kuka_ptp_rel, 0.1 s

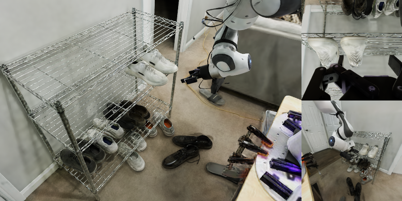R joints 10 46 -28 -124 149 130 -148, 601 -169 -21, 81 5 -58, -6 100 1, 88. Camera 200 664 647, 44 -58 -69, -78 -62 2

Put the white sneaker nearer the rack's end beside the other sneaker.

PTP_REL {A1 0.15, A2 0.11, A3 -0.16, A4 -0.02, A5 0.08, A6 -0.28, A7 0.13}
